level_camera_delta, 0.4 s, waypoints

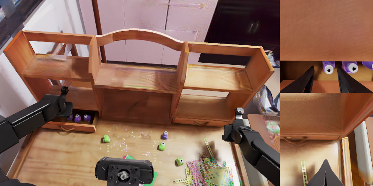R 411 760 403, 5 78 62, 100 0 -8, 0. L -342 806 504, 1 97 26, 100 1 -7, 41. Camera 859, 2 78 62, 100 -2 0

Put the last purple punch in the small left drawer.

R500500500 L543460472501520498510
